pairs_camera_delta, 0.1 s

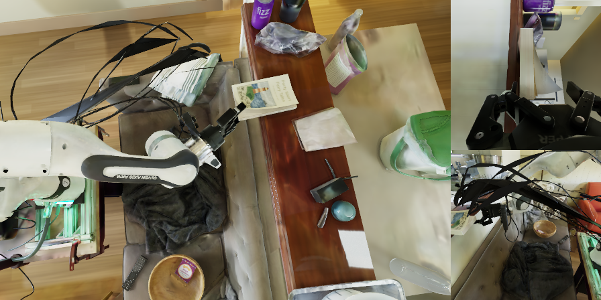R 59 -131 730, 73 -67 14, 0 -21 -98, 88. Camera 1354, 0 -21 -98

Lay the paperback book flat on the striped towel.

position x=+7 y=-3 z=+5 rotation rx=+0.0 ry=-0.2 rz=+0.3
